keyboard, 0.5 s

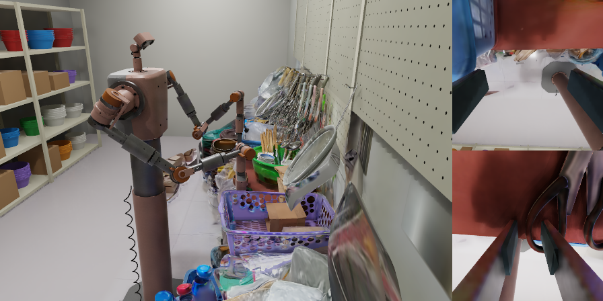R 70 807 1449, 0 100 1, 2 1 -100, 24. L 85 657 1977, 1 100 3, -9 3 -100, 78. Camera 819, 0 34 94, 100 0 0

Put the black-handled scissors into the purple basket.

R> a1 r9 s1 k1 x24
